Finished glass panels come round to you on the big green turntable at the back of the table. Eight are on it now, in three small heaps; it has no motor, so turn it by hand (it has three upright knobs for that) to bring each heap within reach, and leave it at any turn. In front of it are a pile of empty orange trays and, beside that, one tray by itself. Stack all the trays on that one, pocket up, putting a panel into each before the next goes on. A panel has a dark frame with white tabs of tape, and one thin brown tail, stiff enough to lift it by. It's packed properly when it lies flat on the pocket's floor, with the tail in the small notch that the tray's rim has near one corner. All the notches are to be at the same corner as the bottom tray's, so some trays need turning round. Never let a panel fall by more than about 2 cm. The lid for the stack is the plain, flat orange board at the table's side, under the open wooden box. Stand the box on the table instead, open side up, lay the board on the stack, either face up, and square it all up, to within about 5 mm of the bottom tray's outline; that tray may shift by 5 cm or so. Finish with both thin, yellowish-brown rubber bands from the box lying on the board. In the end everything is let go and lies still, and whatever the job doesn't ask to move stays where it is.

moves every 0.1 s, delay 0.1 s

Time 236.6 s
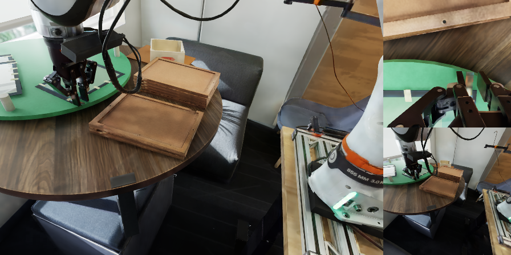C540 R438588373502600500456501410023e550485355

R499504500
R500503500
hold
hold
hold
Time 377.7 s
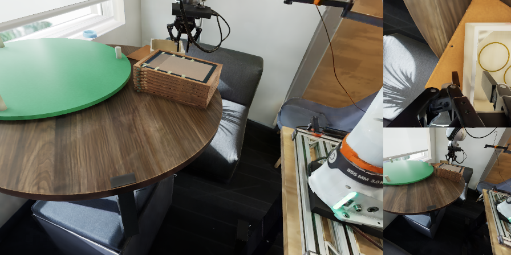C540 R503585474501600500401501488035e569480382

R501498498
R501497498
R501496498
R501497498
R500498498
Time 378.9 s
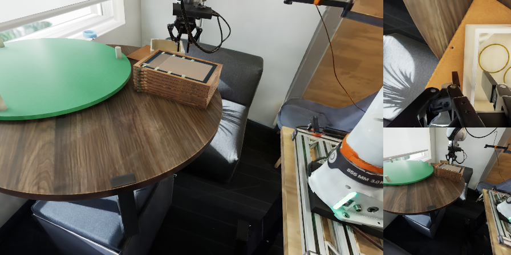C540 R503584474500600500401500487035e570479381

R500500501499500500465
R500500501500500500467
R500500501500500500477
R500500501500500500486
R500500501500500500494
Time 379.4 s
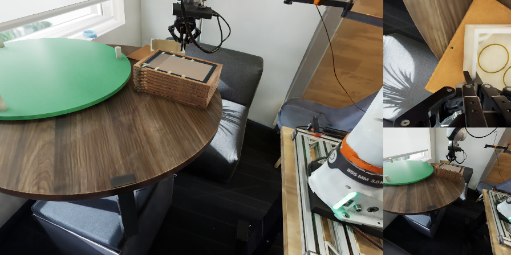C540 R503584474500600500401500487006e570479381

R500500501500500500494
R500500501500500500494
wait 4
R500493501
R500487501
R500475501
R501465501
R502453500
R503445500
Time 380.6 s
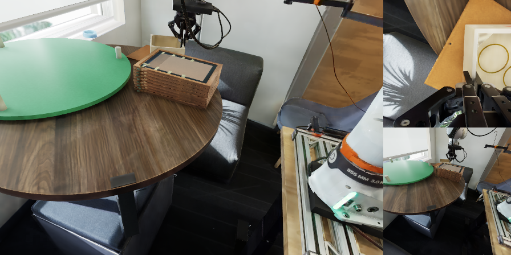C540 R502575474499600500401499488006e571477380

R504441500
R505440501
R505450501
R505460502
R505477502500500497494
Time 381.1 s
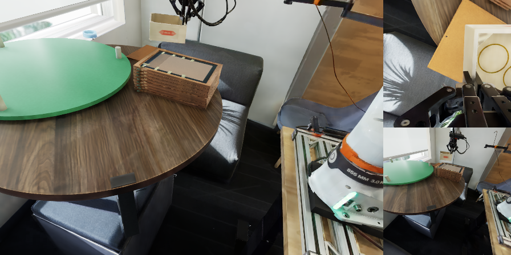C540 R502557474497600500401497487006e574474378

R506490502500500496494
R506497502500500496494
R505499502500500496494
R505499503501500496494
R504499503501500496494
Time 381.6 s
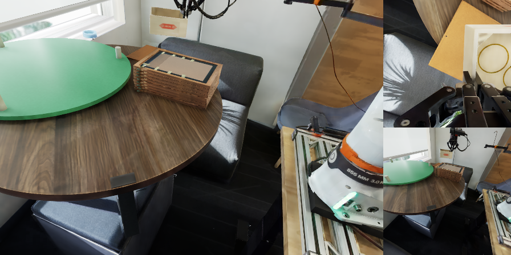C540 R502555474497600499401497487006e575473378

R504499504501500497494
R502500503
R500501503
R500502502
R499502502
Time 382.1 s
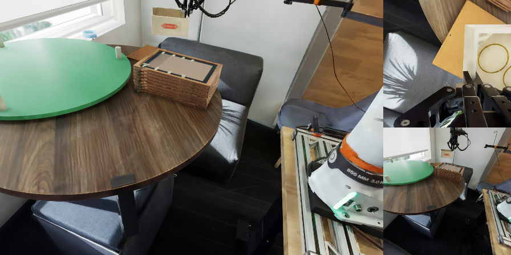C540 R503554475500600500401500486006e574474378

hold
hold
hold
hold
hold
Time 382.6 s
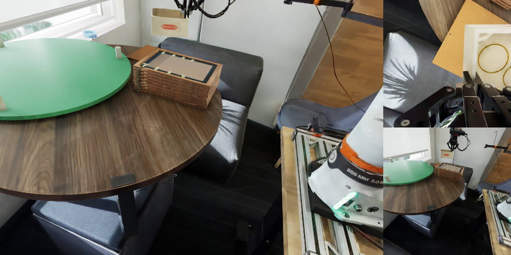C540 R503555475500600500401500487006e574473377

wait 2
R500499491
R499499483
R497499461
R495499440
R495498421
R495497411
R498498407
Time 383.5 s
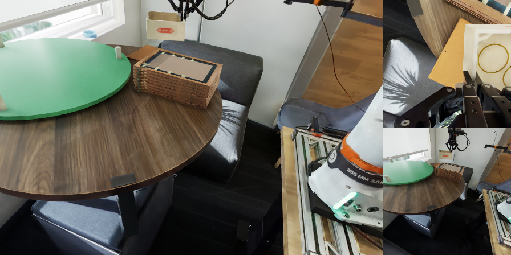C540 R499555456503600499401503488006e578467370

R501499406501500503494
R503500407501500503494
R504501408501500503494
R504501410502500503494
R503501411502500503494
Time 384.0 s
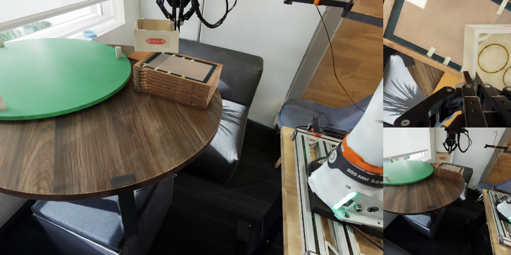C540 R496554424503600498401503488006e588458357

R503501412502499504494
R502501413502499504494
R502502414502500504494
R502502415502500503494
R502502416501500503494
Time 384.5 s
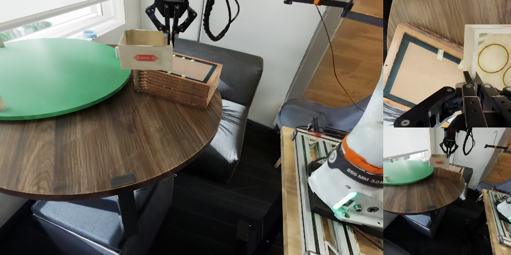C540 R494554393503600499401503488006e597453348

R501502417501500504494
R502511427501500504494
R502521436501500504494
R504534457501500504494
R505544475501500503494
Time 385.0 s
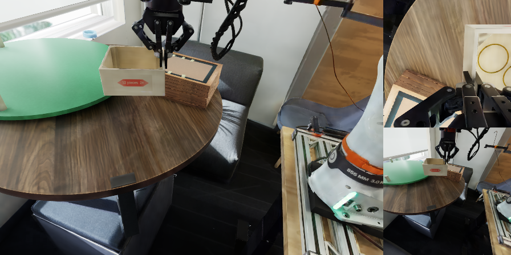C540 R492559368503600500401503487006e600452343

R506549490500500503494
R504551497
R502552499
R501552499
R501544499
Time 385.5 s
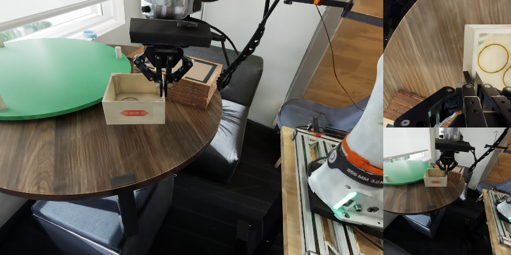C540 R493574367502600500401502487006e596453344

R501536499
R501526500
R501518500
R501511500501500503494
R501507500501500503494
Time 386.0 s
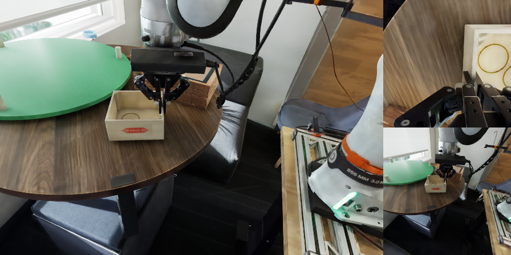C540 R493584367503600499401503487006e591455345

R502504500
R502504500
R503504500
R503504500
R504503499
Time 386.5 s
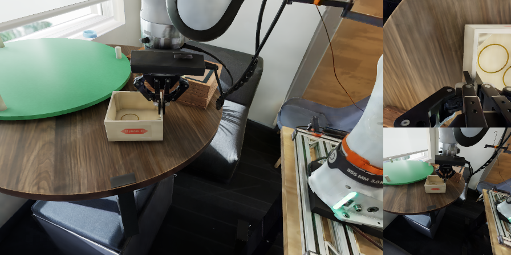C540 R493585367501600500401501487006e590455345

R503501499
R503499499
R503498499
R502498499
R502498499
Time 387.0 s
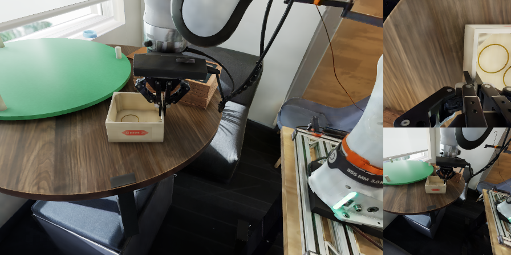C540 R494586367500600500401500487006e591455345

R501498499
R500498499
R499498500
hold
hold
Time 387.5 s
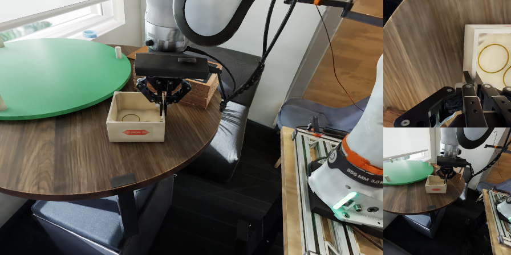C540 R494585367500600500401500487006e591454345

hold
hold
R500500500500500500530
R500500500500500500530
R500500500500500500529
R500500500500500500520
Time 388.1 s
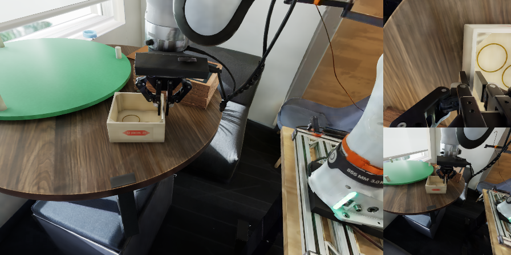C540 R494585367500600500401500487024e591454345

R500501500500500499511
hold
hold
hold
hold
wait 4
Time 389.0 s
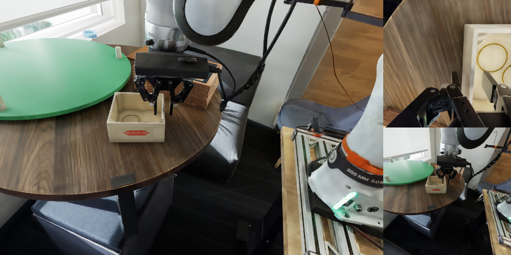C540 R494585367500600500401500487035e592454345

R499492500
R498484500
R498466500
R499450500
R502438507499500503500
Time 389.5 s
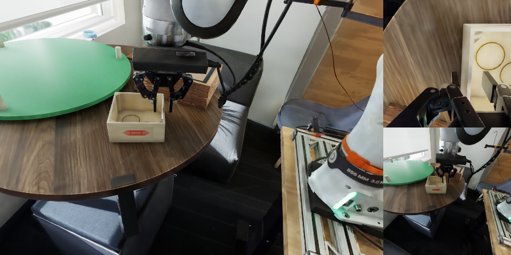C540 R493579367502600500401502487035e595454344

R505432514499500506500
R513447536498500512500
R520463555497499517500
R526482571496499522500
R528494578496499525500
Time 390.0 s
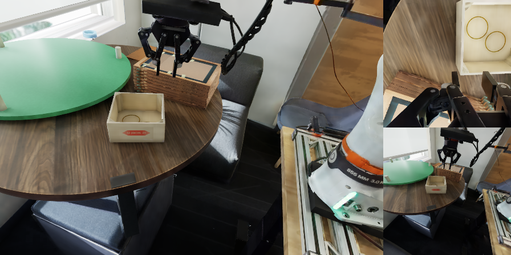C540 R496560385486599499402486489035e607451344

R528500579496499527500
R527500578497498527500
R524498578498499528500
R523497579499499527500
R521497581500500527500
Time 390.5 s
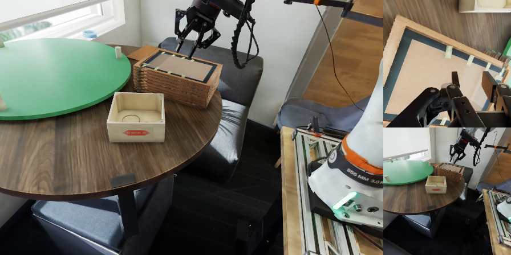C540 R507559415455589491411455491035e612451349

R519498583501500526500
R514502586502500526500
R512506587502500525500
R509513589502500525500
R508521590502500525500
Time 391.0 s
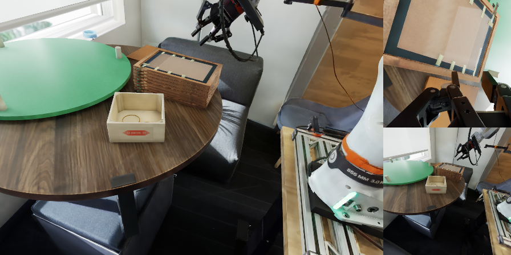C540 R514558442427567488433426495035e603455359

R507530590502500525500
R506539590502501524500
R505547588502501524500
R504551586501501524500
R504553584501501525500
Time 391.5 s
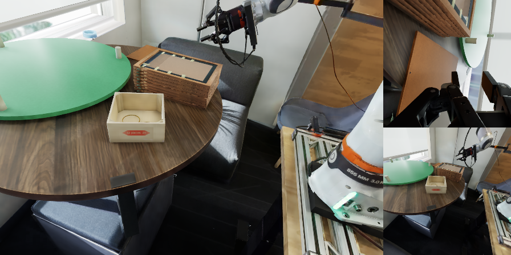C540 R517567469408538487462408498035e585472381

R505552583500501526500
R503552575500501525500
R501552568500501525500
R495552551501501521500
R491551538501501518500
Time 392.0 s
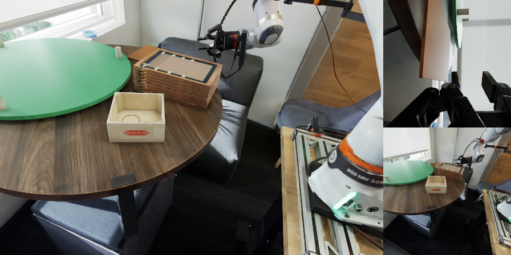C540 R517582488402512486487401502035e581496403

R489543525502501513500
R490534519503502510500
R495520516503503507500
R500509516503504505500
R504502516503504504500
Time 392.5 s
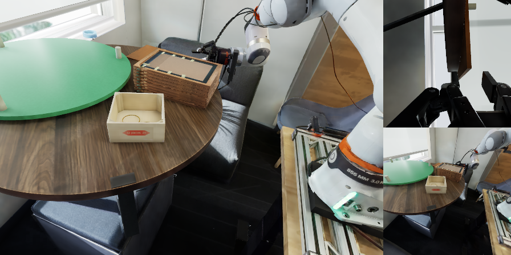C540 R512595490401503483497400502035e583514412

R507499516503505504500
R508500515502505504500
R508501514502505504500
R507503511501504503500
R504504508501503502500
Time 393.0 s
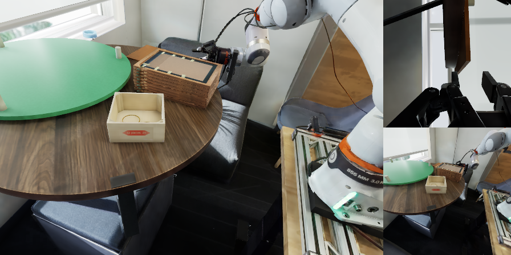C540 R514594493401501486499400501035e584515412

R501503504
R498501501
R497499500
R497499499
hold
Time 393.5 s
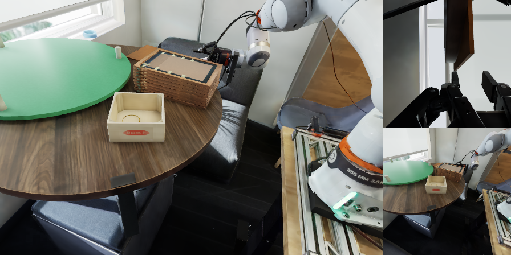C540 R514594494401499487501400500035e585517413

hold
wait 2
R495501496
R491501493
R488501491
R488501490
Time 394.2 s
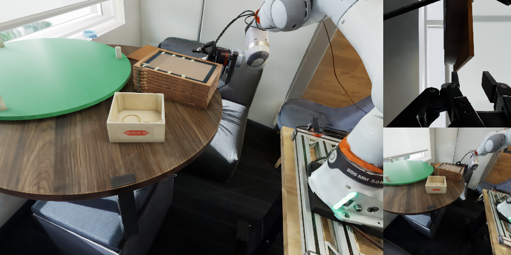C540 R512595493401499486501400500035e584517413

R489500491
R493499493
R494497494
R495496494
R494495494
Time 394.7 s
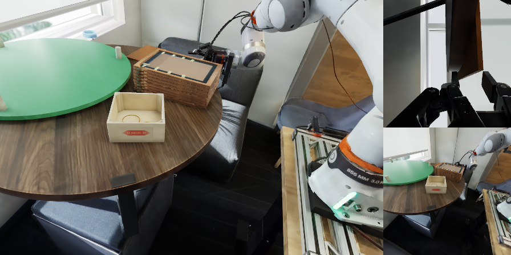C540 R508596490401500485500400500035e582517412

R494495494
R496495495
R499495497
R501495498
R502495499500503499500
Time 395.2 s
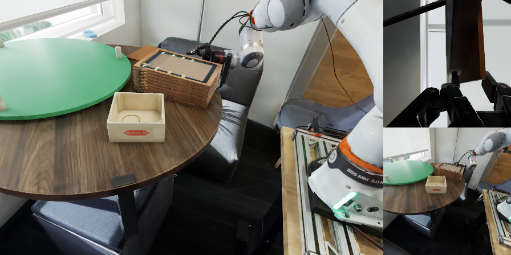C540 R507596489401500485500400500035e581515411

R502495499
R501495499
R500496498
R500498499
hold
